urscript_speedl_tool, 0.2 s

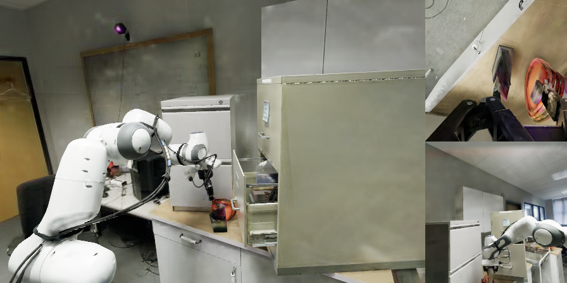R -38 552 1059, 14 99 4, -21 -2 98, 52. Camera 752, -1 24 97, 100 5 0

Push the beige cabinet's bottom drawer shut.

speedl(in_tool([-0.062, -0.014, -0.155, -0.07, -0.25, -0.69]), a=5)
rq_move(221)
